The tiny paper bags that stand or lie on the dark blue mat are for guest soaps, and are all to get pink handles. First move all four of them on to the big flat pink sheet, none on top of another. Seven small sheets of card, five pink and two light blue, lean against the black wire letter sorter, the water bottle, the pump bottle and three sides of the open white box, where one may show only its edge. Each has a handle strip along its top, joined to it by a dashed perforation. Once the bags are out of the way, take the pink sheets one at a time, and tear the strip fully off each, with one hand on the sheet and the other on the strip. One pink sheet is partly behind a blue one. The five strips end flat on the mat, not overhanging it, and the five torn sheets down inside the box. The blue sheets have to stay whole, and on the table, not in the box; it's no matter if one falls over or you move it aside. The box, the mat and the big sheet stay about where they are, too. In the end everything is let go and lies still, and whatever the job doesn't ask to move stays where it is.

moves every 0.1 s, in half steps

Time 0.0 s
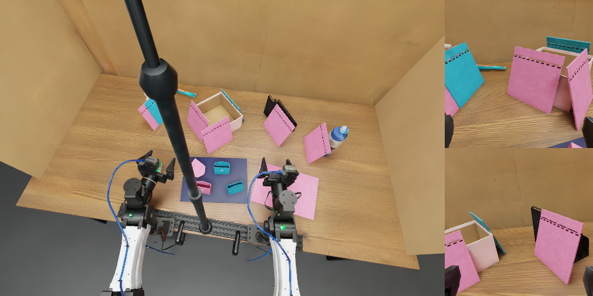C562 R553696346497500600598517503096 L440701351534505594594501466096

R482504503492490491500 L500498508492502502500
R463508507484480481500 L497496517485504505500
R449508510478470472493 L496484523481506506491
R438490508481464467493 L499452525489510506491
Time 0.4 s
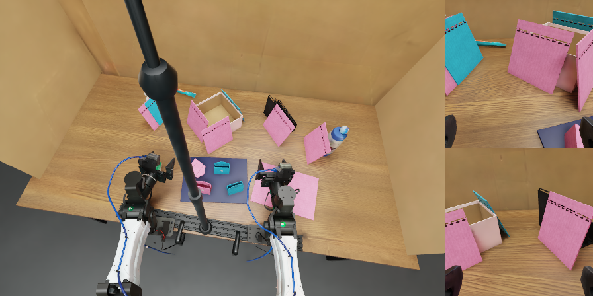C562 R550701347490514599599511508091 L439708353534522592594496466090

R434484509485460466493 L503438526495514507492
R434484509485458464500 L505440526495516507500
R434488509485458464495 L505444527493518507493
R434486509485458466500 L505446527493518507495
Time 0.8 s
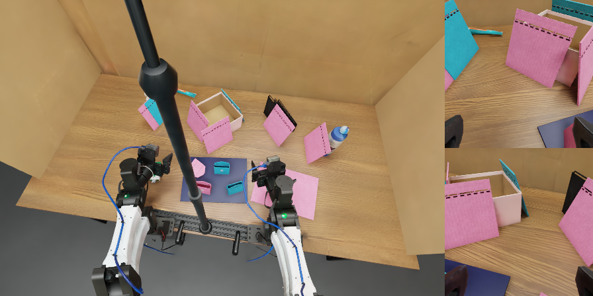C562 R540704349475531592596499527084 L438705358537534586592494463081

R437484510487458466495 L506446529493518507493
R439484512487458466500 L504446532495518507495
R439484512488456468495 L503446534495518505492
R439486512488456468500 L501446535495518505494
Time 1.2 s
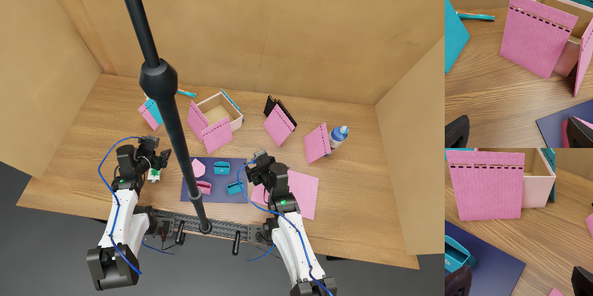C562 R532707350464549580588490546078 L438704362542547578590489458071

R439486512490456469494 L501448536495518505492
R440484514490456469500 L501444536497518507495
R442484516490456471494 L500446539495518507492
R442484516490456471500 L498448539495518505494
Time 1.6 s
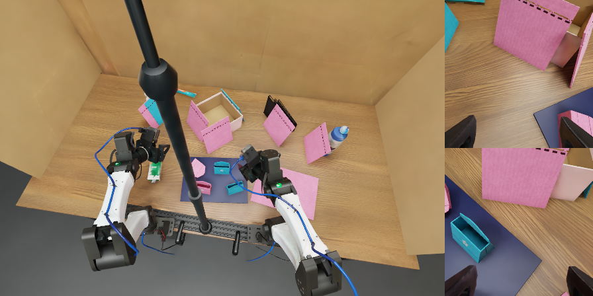C562 R524710351459566563575485565070 L438703367546558567587485453061

R440486516489456474495 L496448544497518505492
R440488516489456474500 L498450543497518505495
R439486520489456476495 L498450543497518505493
R440490518489456476500 L496452544497518505495
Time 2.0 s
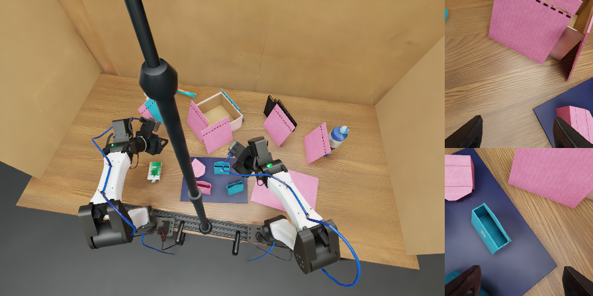C562 R516712352459580543558486581064 L437702372549567556584480450052

R441492520489456476500 L494452544496518503494
R443494519489456476500 L495454546496516503500
R447496521489456476500 L495456546496516503500
R449500520489456476500 L495456546495516503500
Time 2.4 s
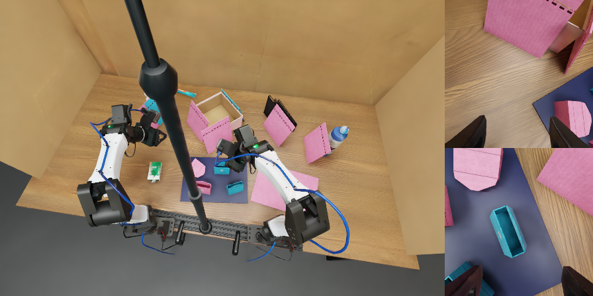C562 R508715353464590523538492592063 L436700376552574543581475447047

R455504521489456476500 L495458548495516503500
R459508518489456476500 L496460550496518503500
R467514517489456476500 L495464548495518503500
R473518516489456478500 L495466548495516503500
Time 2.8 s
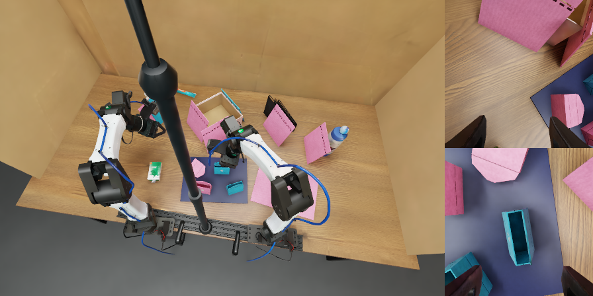C562 R503718354474597504518501598063 L435698382554579530577468445047

R480520514495466485500 L496468544498514502500
R486518513501476494500 L497470535505510503500
R489514508504484497500 L497474527507508503500
R489512506504488499500 L496474523507508503500
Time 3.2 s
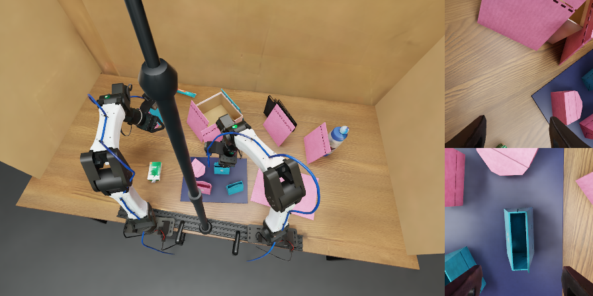C562 R503722355479598499509503600063 L435697385554580524575466444047

R489516506502490500500 L498476523504506501500
R491520504502490498500 L499478525504506501500
R492524500500492498500 L498480523504506501500
R492522500500492498500 L500480520506506501500
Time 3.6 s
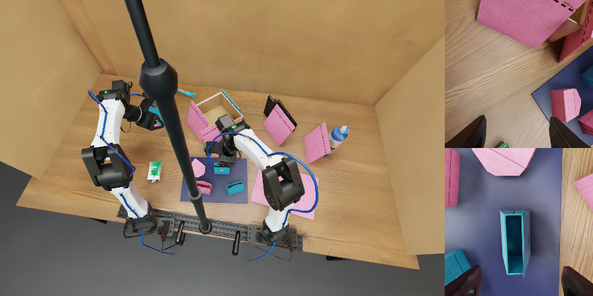C562 R502723355479598500507502600063 L434697387555581520574464443047

R493518497498492498500 L502480518509504502500
R493514497500492498500 L501480516509504502500
R491510498500494500500 L501480516508504500500
R491510498500494500500 L503480516508504500500
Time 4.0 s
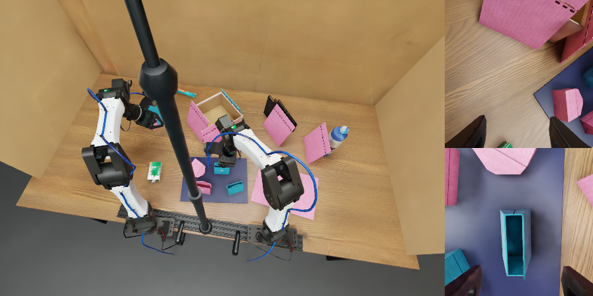C562 R502724355480598499506502600063 L434696388554582521574466442047

R491508498500494500500 L504484509508502498500
R495508497 L505490505
R498506498 L505494503
R498504498 L505494503
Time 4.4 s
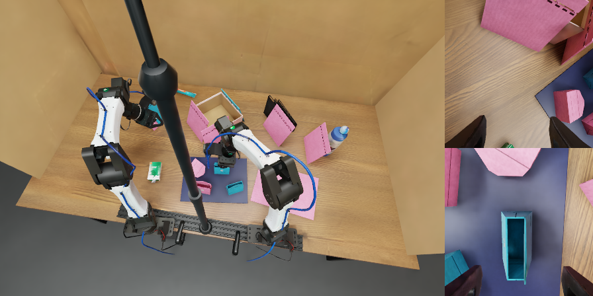C562 R502725355480598499504502600063 L434695389554581522574467441047

L505494503
L504494501
L502494502
L502496500
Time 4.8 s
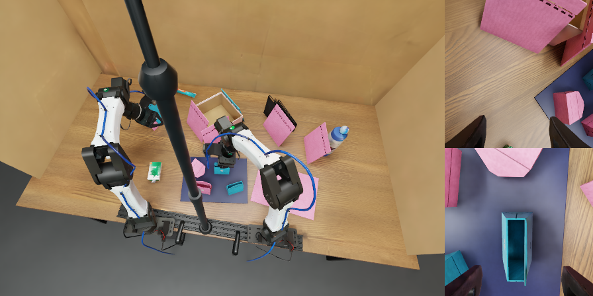C562 R501725355480598499504502600063 L434695389555581522573466441047

hold
hold
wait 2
R503528493
R504556487500498500500
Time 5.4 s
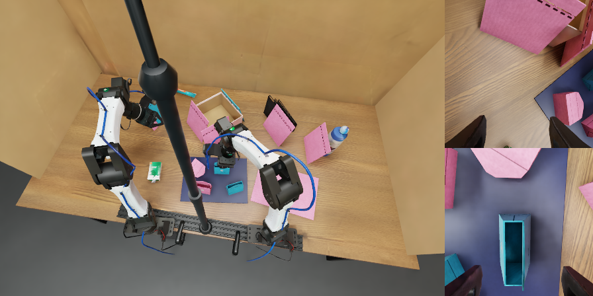C562 R501728355479598500504501600063 L434694389555581522573466441047

R507572484498496498492
R504574489498496498492
R503554493498496498489
R503536495498498498492
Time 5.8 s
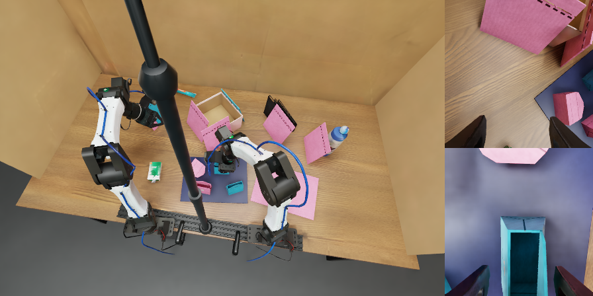C562 R502740353480598498502502600050 L434694389555581522573466441047

R500512500
R498504500
hold
hold
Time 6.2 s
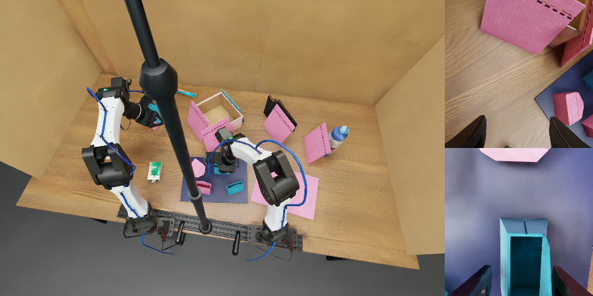C562 R502741353480598498502502600048 L434694389555581523573467441047

R500500500500500500472
R500500500500500500472
R500494500500500500487
R500490500500500500491
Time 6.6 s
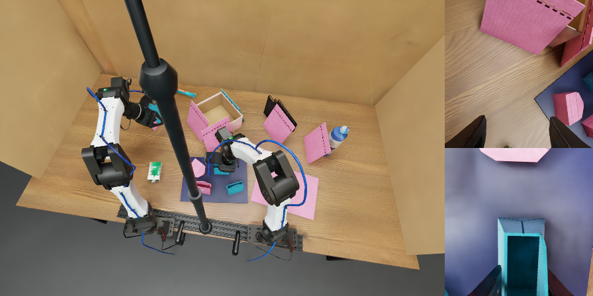C562 R502741353480598499502502600030 L434694389555581523573467441047

R500468500500500500491
R500444500500500500491
R497418505
R491394518509500506490
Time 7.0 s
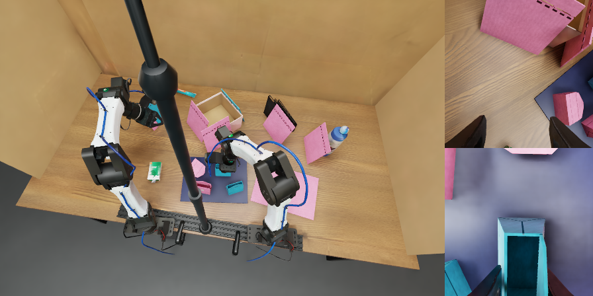C562 R503737351483598493502508600030 L434694389555581523573467441047

R488408523514500507490
R488434523514500507490
R493460514509500506490
R496468509507500505490
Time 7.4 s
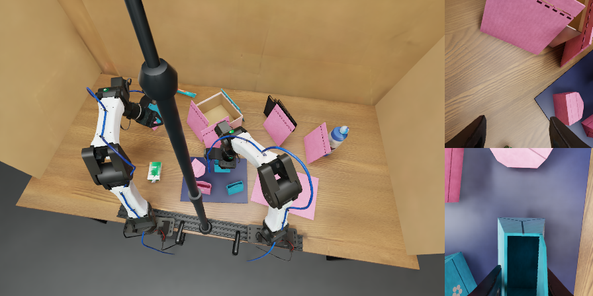C562 R502731352482598496502505600030 L434694389555581523573467441047

R496468509507500505490
R496468509507500505490
R496470509507500505490
R496478509505500503490
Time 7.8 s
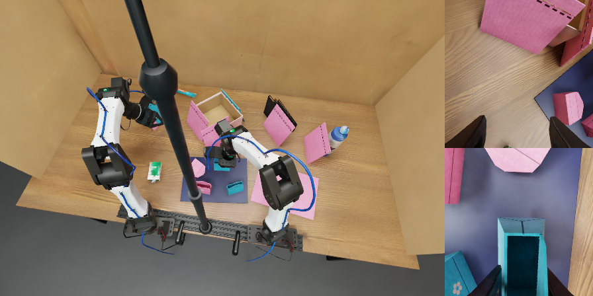C562 R502728353480598498502502600030 L434694389555581523573467441047

R499490504
hold
hold
hold
R527502495498504500490
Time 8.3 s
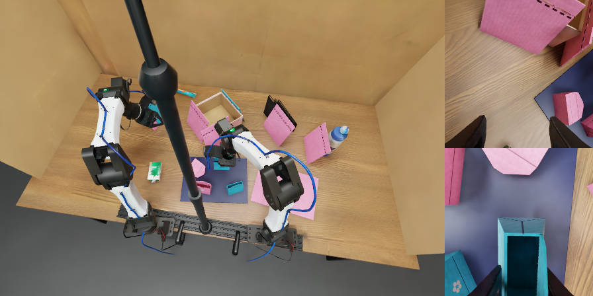C562 R502727354480598499502502600030 L434694389555581522573467441047

R555504491496506499490
R577506485494510499490
R586512479493510497490
R585514475492508500490
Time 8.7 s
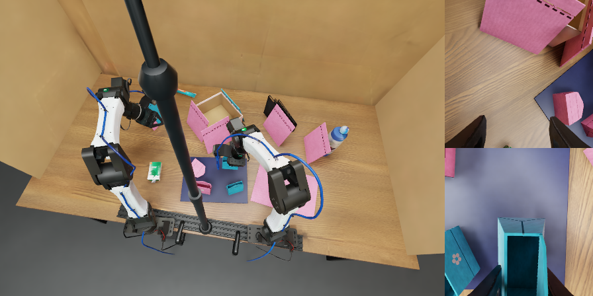C562 R513726354480598499508502600030 L434694389555581522573467441047

R582514474492508500490
R582514474494508499490
R580514474494508499490
R580516474494508499490
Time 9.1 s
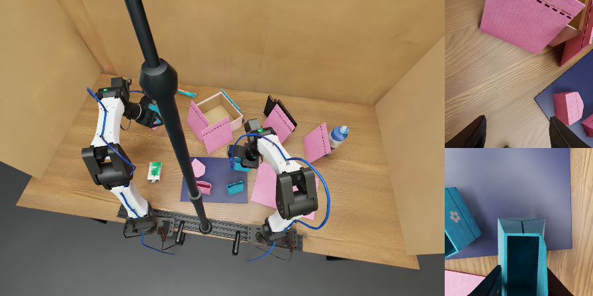C562 R527726352480598500515503599030 L434694389555581522573467441047

R580516474494508499490
R580518472494506499490
R580516472494506499490
R578516472494506501490
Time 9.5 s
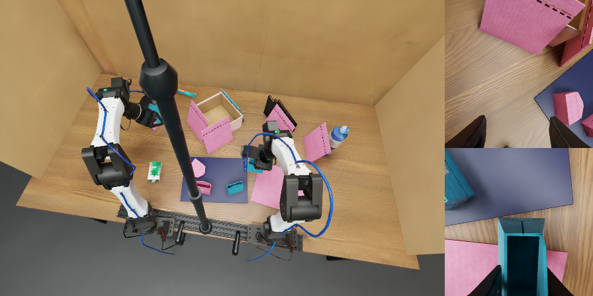C562 R541726350481598501522504597030 L434694389555581522573467441047

R578516472496508501490
R576518471496508501490
R574516471496508501490
R574516471496506499490
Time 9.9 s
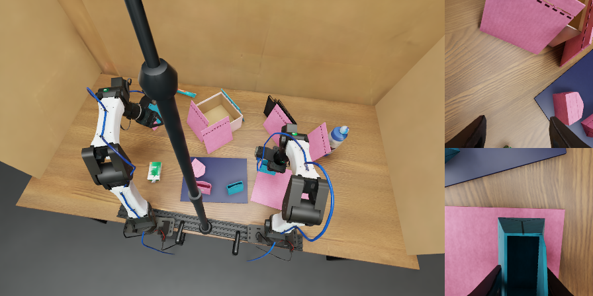C562 R555726348481598503530502595030 L434694389555581522573467441047

R574516471496506501490
R573518469496506501490
R576520471498508500490
R574524471498508500490
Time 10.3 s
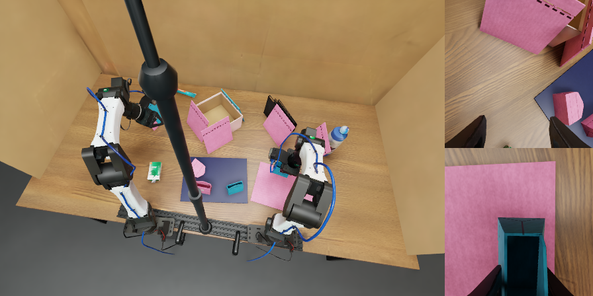C562 R569726346483598506537500593030 L434694389555581522573467441047

R572528474496508501490
R564540475495506503490
R557548481495506505490
R542544486497504505490
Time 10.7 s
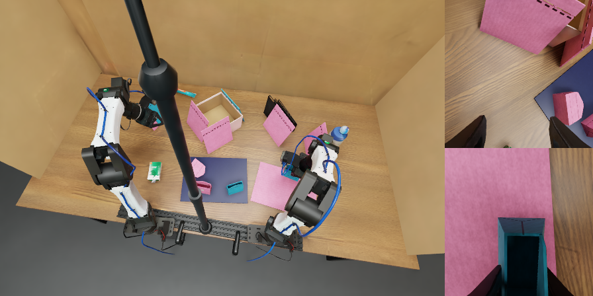C562 R580729343483598508542500591030 L434694389555581522573467441047

R524546489
R510550490497500505490
R502556487493500507490
R497554482491502508490
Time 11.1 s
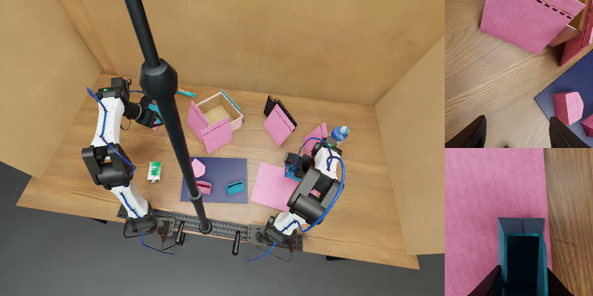C562 R584733344484598510542498591030 L434694389555581522573467441047

R497548484493502507490
R497542482493502507490
R495542483493502507490
R493544483493502507490
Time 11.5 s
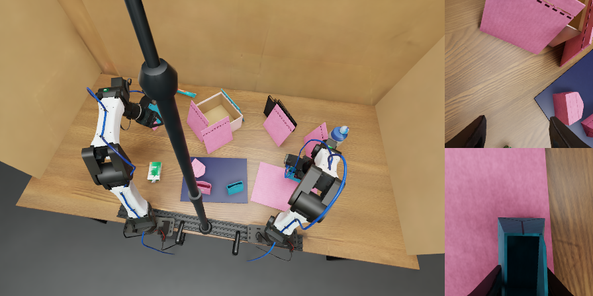C562 R585736344484598510543497590030 L434694389555581522573467441047

R491544484491502508490
R491538484491502508490
R491532484493502507490
R491530485493502505490
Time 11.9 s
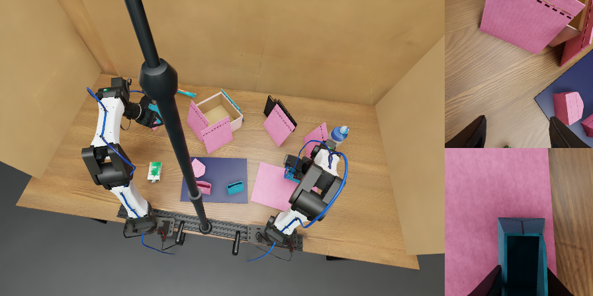C562 R584738344484598510543498590030 L434694389555581522573467441047

R491528484493502505490
R491528485493502505490
R491528484493502505490
R493520487493502505531
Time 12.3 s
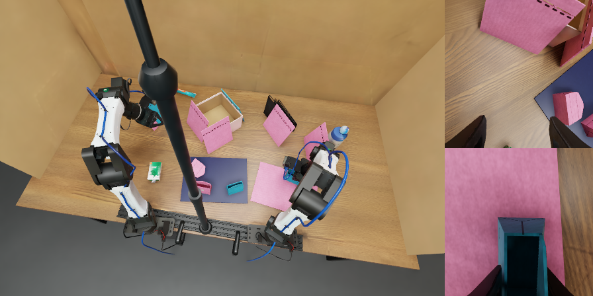C562 R584740342482598508543501590035 L434694389555581522573467441047

R496510493496502503531
R500504498498502502518
hold
hold
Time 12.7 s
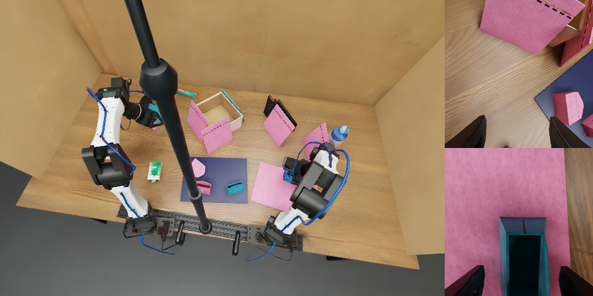C562 R583741342481598507543502590059 L434694389555581522573467441047

hold
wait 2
R500470500
R500442498
R505414505
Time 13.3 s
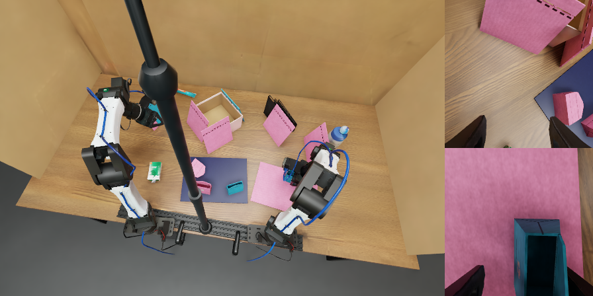C562 R582738339478597502543508590059 L434694389555581522573467441047

R514396518511500492500
R495400517512492489500
R474412511512484489500
R450432504509478492500
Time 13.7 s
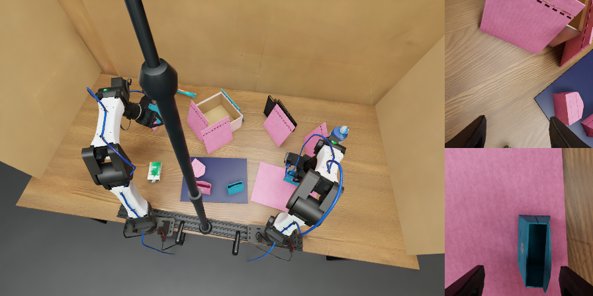C562 R579726339479598503541506591059 L434694389555581523573467441047

R435442503509474492500
R427454500507472493500
R422462495507474495500
R418474490503474495500
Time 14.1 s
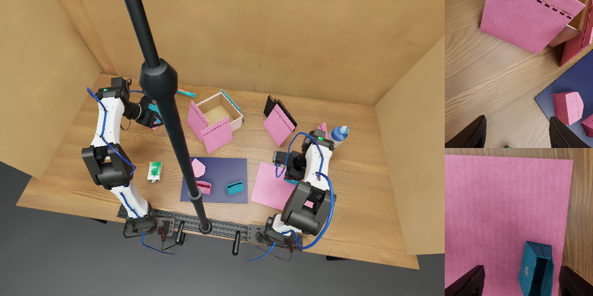C562 R567719340480598503525502597059 L434694389555581523573467441047

R417482482500476498500
R417486480500476498500
R417486480500478498500
R417484480500478500500
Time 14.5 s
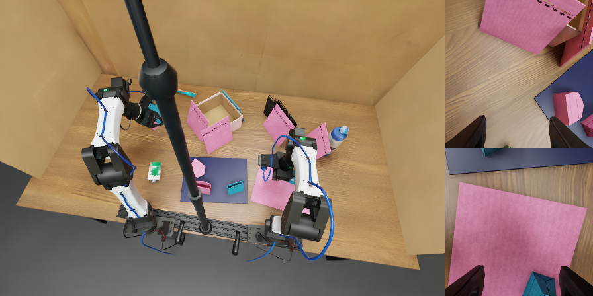C562 R553718338480598500510502599059 L434694389555581523573467441047

R417486480500478500500
R416486478502478500500
R414486478502478500500
R416486478502478502500
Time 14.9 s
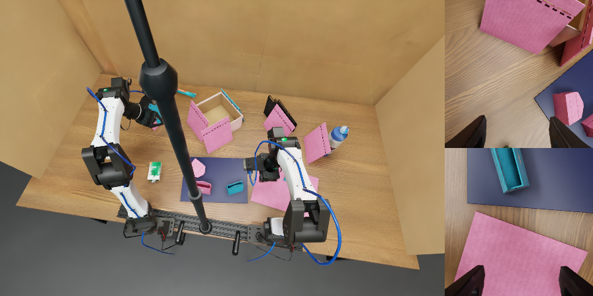C562 R538717335480598496494502600059 L434694389555581523573467441047

R417488480502480502500
R417490480502480502500
R417492482502480502500
R443490491504488501500
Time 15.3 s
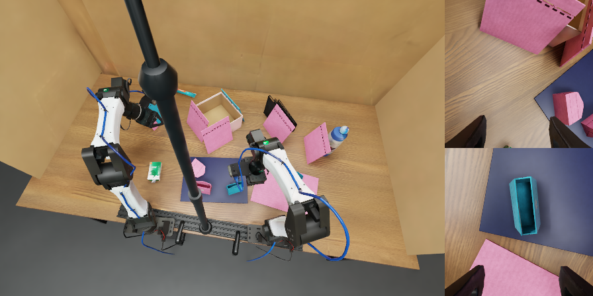C562 R525717331481598492481504598059 L434694389555581523573467441047

R451500498504488501500
R453508501504488501500
R451512499504486499500
R467508496502490500500
